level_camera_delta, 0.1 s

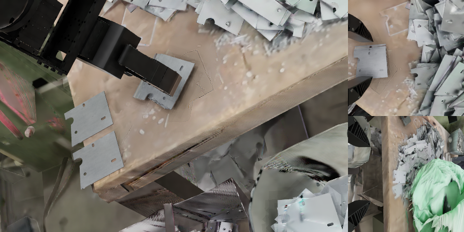R -50 585 298, -22 58 78, 96 0 27, 94. L -377 682 437, 6 99 11, 81 1 -58, 67. Camera 702, -41 80 44, 89 45 0

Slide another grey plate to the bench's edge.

L506500501499496499501
